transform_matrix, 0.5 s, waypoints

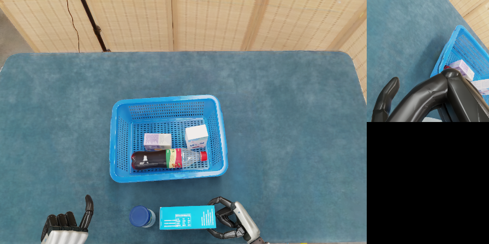R 241 -86 90, -2 93 36, 100 3 -2, 47, tips -34 89 115, -50 129 130, -45 78 79, -57 79 65, -69 78 49. L 253 247 193, 76 -3 -65, 46 -69 56, 84, tips 19 77 133, 33 148 137, 36 77 86, 48 79 70, 62 79 57. Camera 214 -17 842, 39 1 -92, 2 -100 0
right matrix: 0.031 0.999 -0.018 0.241 -0.360 0.028 0.933 -0.086 0.933 -0.022 0.360 0.090; gripper: 0.047; thumb: -0.034 0.089 0.115; index: -0.050 0.129 0.130; middle: -0.045 0.078 0.079; ring: -0.057 0.079 0.065; little: -0.069 0.078 0.049
left matrix: 0.465 0.459 0.757 0.253 0.724 -0.690 -0.026 0.247 0.510 0.560 -0.652 0.193; gripper: 0.084; thumb: 0.019 0.077 0.133; index: 0.033 0.148 0.137; middle: 0.036 0.077 0.086; ring: 0.048 0.079 0.070; little: 0.062 0.079 0.057

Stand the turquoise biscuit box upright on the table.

right matrix: 0.022 1.000 -0.018 0.243 -0.374 0.025 0.927 -0.084 0.927 -0.013 0.375 0.083; gripper: 0.000
left matrix: 0.465 0.458 0.758 0.253 0.723 -0.691 -0.026 0.247 0.511 0.560 -0.652 0.193; gripper: 0.090; thumb: 0.019 0.078 0.132
